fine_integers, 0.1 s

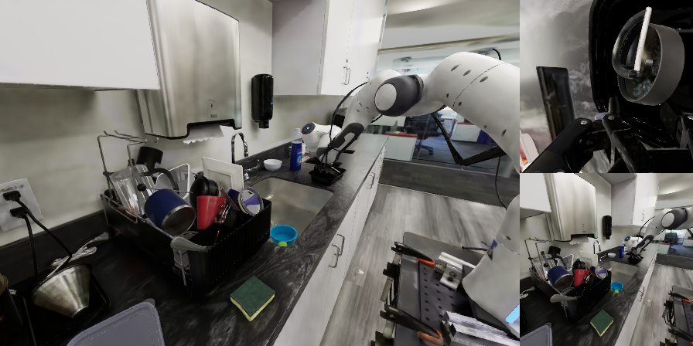R 601 -585 63, -7 -70 -71, 10 70 -70, 44. Camera 247 570 441, 54 -77 -34, -82 -58 0
60110,-58478,6308,-1906,-28767,11831,4419

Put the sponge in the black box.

59283,-55104,9994,-1922,-28671,11696,4412
